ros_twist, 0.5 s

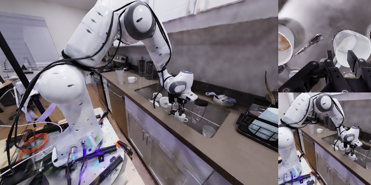R 627 -163 -67, 10 -1 -99, 76 65 7, 32. Camera 29 -416 412, 53 72 -45, 80 -60 -1

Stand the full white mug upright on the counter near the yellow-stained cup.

twist: {linear: {x: 0.000, y: 0.002, z: 0.001}, angular: {x: 0.00, y: 0.00, z: 0.00}}
gripper: {position: 0.032}
